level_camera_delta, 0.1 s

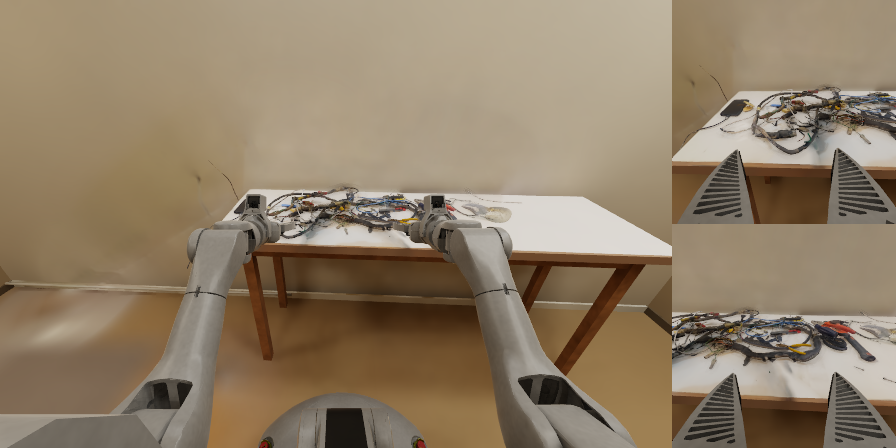R 254 439 758, 0 42 91, 100 -1 0, 119. L -200 435 755, 1 42 91, 100 0 -1, 119. Base. Camera 575, 0 50 87, 100 0 0

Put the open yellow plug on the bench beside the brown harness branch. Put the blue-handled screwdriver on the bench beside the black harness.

R500500500 L500500500 B510500499
